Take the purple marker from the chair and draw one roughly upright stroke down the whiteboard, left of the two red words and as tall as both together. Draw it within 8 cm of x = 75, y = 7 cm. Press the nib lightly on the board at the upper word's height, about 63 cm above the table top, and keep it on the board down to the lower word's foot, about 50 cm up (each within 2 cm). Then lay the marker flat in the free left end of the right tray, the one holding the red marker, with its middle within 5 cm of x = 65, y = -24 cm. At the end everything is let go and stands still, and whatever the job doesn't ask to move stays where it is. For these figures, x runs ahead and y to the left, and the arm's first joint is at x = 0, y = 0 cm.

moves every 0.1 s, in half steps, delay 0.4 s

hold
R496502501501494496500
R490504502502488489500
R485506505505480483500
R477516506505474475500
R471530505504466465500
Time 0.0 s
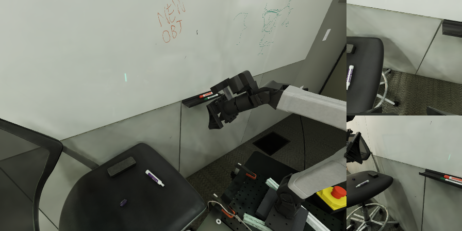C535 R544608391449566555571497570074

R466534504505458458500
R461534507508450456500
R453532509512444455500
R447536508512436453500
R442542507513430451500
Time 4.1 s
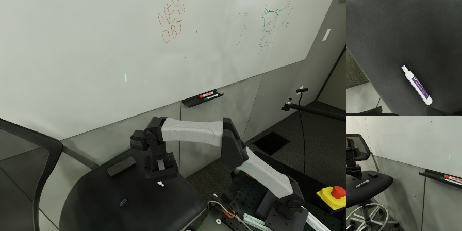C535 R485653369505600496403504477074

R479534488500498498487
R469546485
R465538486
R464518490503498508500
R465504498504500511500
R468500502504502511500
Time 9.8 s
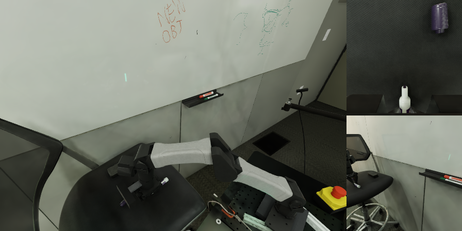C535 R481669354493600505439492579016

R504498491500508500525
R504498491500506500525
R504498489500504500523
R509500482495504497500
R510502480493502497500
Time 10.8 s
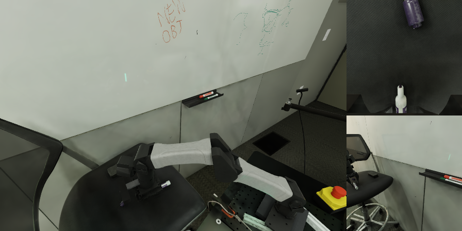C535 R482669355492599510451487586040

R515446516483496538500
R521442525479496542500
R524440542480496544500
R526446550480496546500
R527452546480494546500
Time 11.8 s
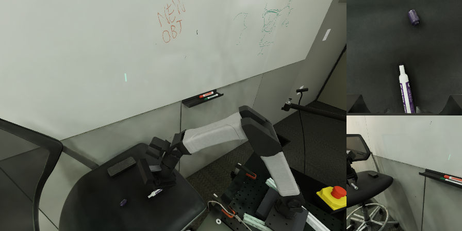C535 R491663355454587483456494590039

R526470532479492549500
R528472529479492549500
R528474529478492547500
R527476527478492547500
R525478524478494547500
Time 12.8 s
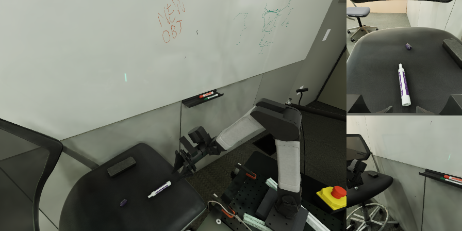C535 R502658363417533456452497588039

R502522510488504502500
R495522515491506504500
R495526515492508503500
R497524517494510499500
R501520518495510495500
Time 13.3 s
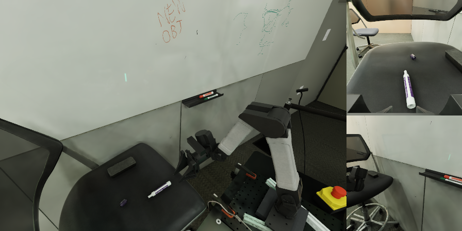C535 R503659361416517449448499585039

R498512523500510498500
R497510525504510499500
R495510527504510499500
R495512527506510501500
R495510525506510501500
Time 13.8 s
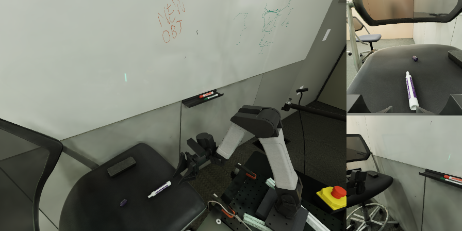C535 R503661360416513448447503585039

R495506525506510501500
R494500521506508501500
R494498513505504503500
R495496507
R497496505
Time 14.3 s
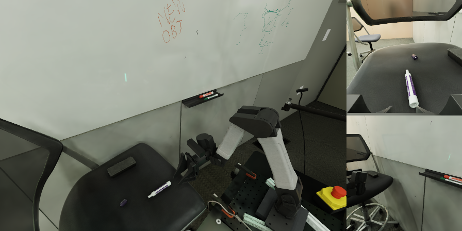C535 R503663361415514449450504586039

R496498503
R496498503
hold
R496496503
R498496500
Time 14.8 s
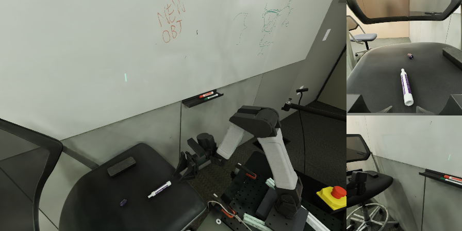C535 R503663363414514451451503587039

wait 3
R492508499500492502500
R484518501499486504500
R479522496497482505500
R483524485494480503500
R484516481494480503500
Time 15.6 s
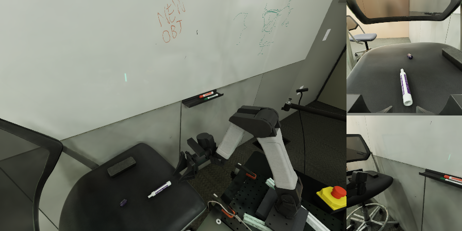C535 R502663364414514451451502587039

R490508481494484503500
R492506479496488503500
R491506475496490501500
R487506472494490499500
R491504475494490499500
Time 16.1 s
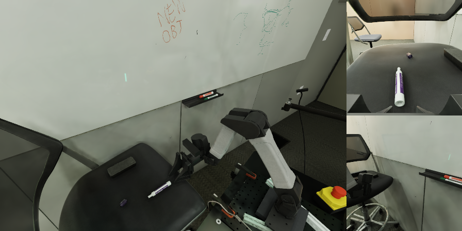C535 R497667366417511445445501583039

R491504475493492497500
R493504475493494497500
R494502477495494497500
R496504480493496495500
R499504486495496495500
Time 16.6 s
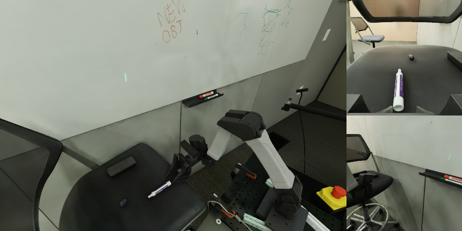C535 R495668364419509443442499582039

R499504486495496497500
R499504486495496497500
R499502486
R500502488
R501502492
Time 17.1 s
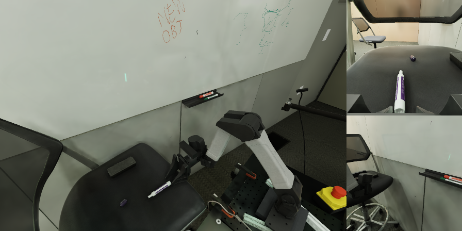C535 R494668363419509442441500581039

R501502496
hold
hold
hold
hold
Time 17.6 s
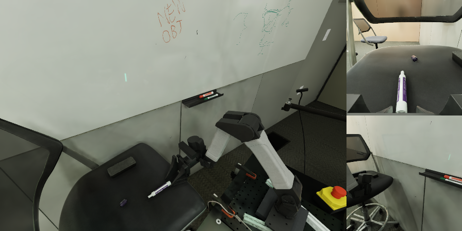C535 R494668362420509441440501580039

R500500500500500500461
R500500500500500500461
R500500500500500500475
R500500500500502500485
R500500500500502500485
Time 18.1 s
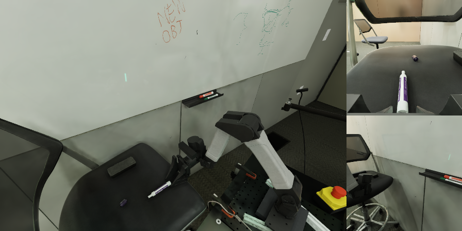C535 R494668361420508440440502580025

R500500500500502500485
R497482505
R493464507500504498490
R486430521497512496490
R476392535498518498490
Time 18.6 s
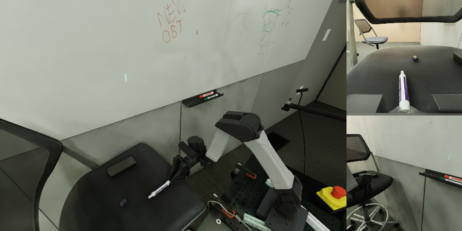C535 R494668361420508440440502580015

R467358555496530501490
R462340570494540503490
R463344576488548502490
R470352579482552499490
R476362580474554501490
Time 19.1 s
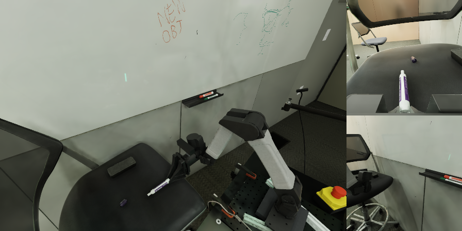C535 R493660363418510444445510583015

R481362583472554505490
R484360580471554509490
R488356579470552514490
R494350576469550518490
R498350576468548522490
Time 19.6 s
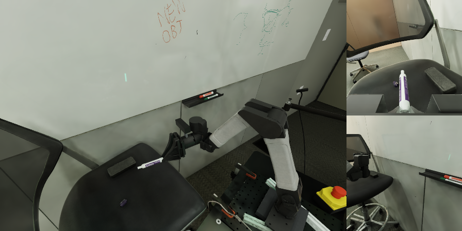C535 R487638374406507466468521592015

R503348573468546526490
R507344570467544531490
R512340567467542532490
R518338566468540534490
R524334563468538538490
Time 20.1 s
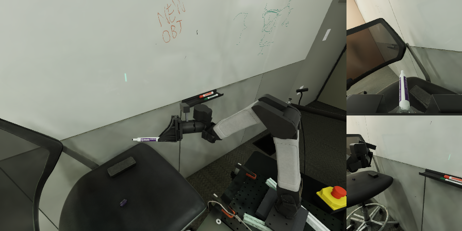C535 R484619385400497493492540592015

R530334562467536541490
R533336559467534543490
R539334556468532545490
R544332553470530548490
R539366537481524538490
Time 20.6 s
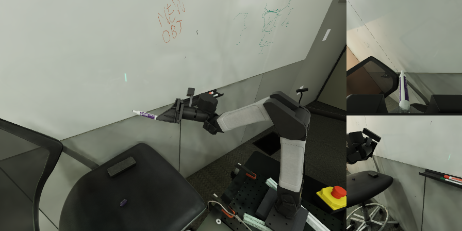C535 R484598395403483517504559581015

R543366535481522538490
R547360536479522541490
R554342541476522547490
R553364531485518539490
R558362530483518542490
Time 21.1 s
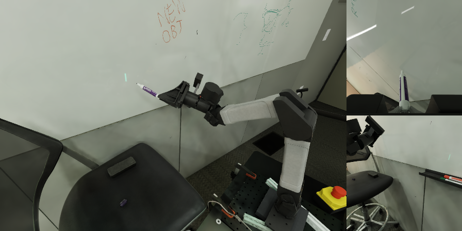C535 R486580404411470536502574567015

R561360531482518544490
R564346537477520549490
R560368526485516541490
R564366525486516543490
R562366529481516542490
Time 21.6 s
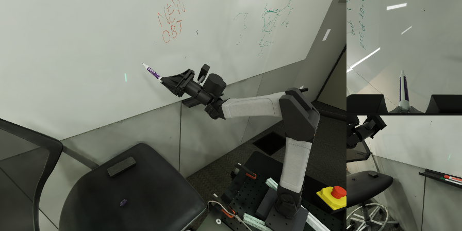C535 R489564410422460549493583556015

R566352537480518546490
R562360537482518544490
R552382539482518536490
R537430534486514523490
R525468526492512514490
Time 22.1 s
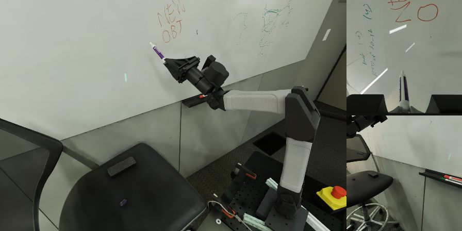C535 R494545416436452561478587545015

R517496523495508507490
R512502520496506503490
R513498516496506503490
R516492511498506502490
R514492510498506502490
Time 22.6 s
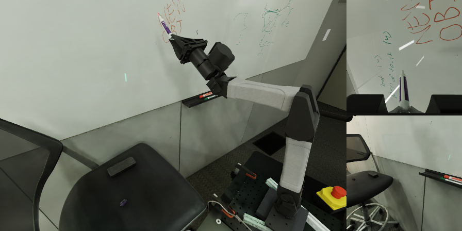C535 R499530419447448567468585541015

R511492506
R508490501
R506490497
R503490495
R503492495
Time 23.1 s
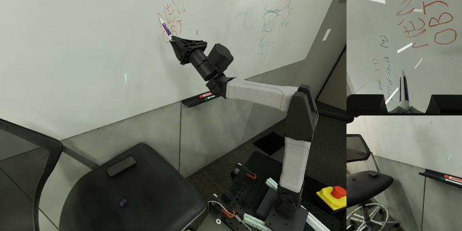C535 R500531422449449569469586540015

R503494495
R501496496
R501496496
R501496496
R501496496
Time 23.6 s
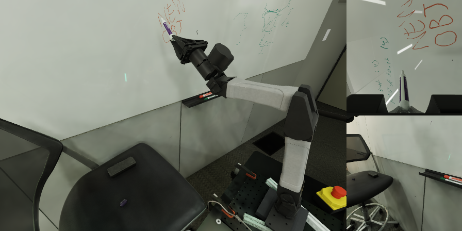C535 R500531422450449570469586540015

R501496496
R501496496
R502496498
R502496498
R501496496
R502496498
R492474503505498503490
R484450511507498507490
R470422524512498512490
R451428542510496510490
R438462552507496505490
R437486552505496503490
R440518548502494500490
R445536543
R443560545497494494490
